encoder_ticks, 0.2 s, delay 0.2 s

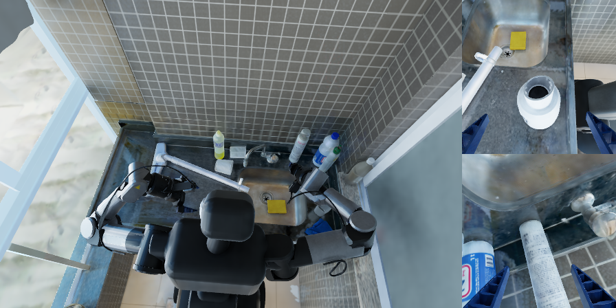R joints -79 -100 87 -116 124 -36 -8, 485 -358 335, 66 1 -75, 26 93 25, 66. L joints -17 66 19 -139 -63 -85 -64, 228 128 431, 6 -72 -69, -100 -8 0, 101. Camera -152 -47 1468, 52 3 -86, 8 -100 1
1151,907,3033,723,3462,1637,1960,66,1854,2798,2263,463,1327,1084,1324,101

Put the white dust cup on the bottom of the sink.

1151,907,3033,723,3462,1637,1960,65,1868,2849,2195,440,1301,1178,1335,72
